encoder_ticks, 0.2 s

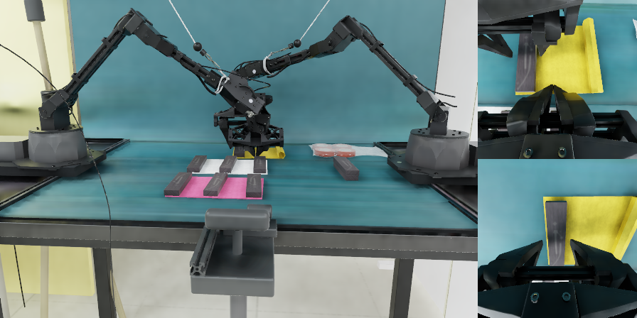R joints -26 46 -29 0 73 61, 239 21 26, 1 0 -100, 5 -100 1, 49. L joints 3 44 -10 52 64 -117, 174 -31 15, 71 1 -70, 3 -100 2, 0. Camera -936 -62 265, 97 7 -23, 7 -100 0
1751,2570,1716,2044,2877,2741,49,2081,2545,1937,2644,2779,720,0

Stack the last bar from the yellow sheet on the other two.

1752,2585,1713,2043,2877,2740,50,2084,2552,1936,2635,2783,726,0
